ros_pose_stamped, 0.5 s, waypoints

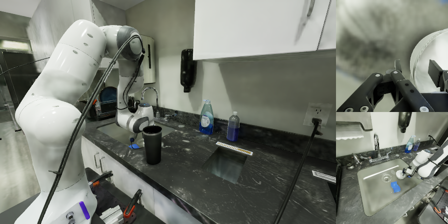R 500 108 -99, 20 13 -97, 81 53 24, 46. Camera -101 -460 400, 79 54 -27, 56 -83 -1
pose: {position: {x: 0.4996, y: 0.1076, z: -0.0991}, orientation: {x: 0.474, y: 0.872, z: 0.106, w: 0.058}}
gripper: {position: 0.0465}

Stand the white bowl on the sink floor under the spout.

pose: {position: {x: 0.5017, y: 0.1072, z: -0.1032}, orientation: {x: 0.472, y: 0.873, z: 0.103, w: 0.066}}
gripper: {position: 0.0036}
